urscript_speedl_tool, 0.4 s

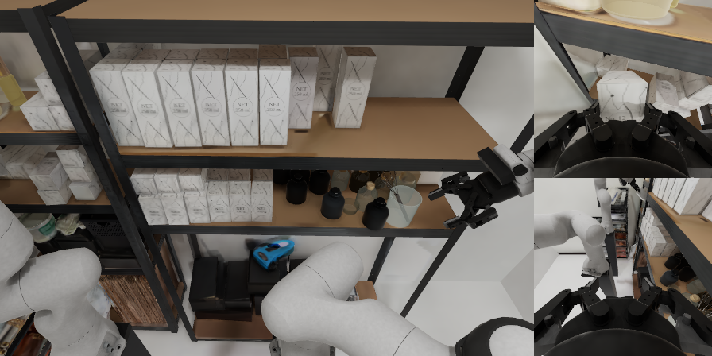R 425 548 502, -77 64 0, 1 1 100, 85. L -962 626 739, -16 68 71, 96 -6 28, 76. Camera 869, 0 66 75, 100 0 0

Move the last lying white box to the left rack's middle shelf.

speedl(in_tool([0.000, 0.000, 0.000, 0.00, 0.00, 0.00]), a=5) # right
rq_move(0) # right
speedl(in_tool([0.018, 0.050, 0.036, -0.13, 0.51, 0.12]), a=5) # left
rq_move(89) # left
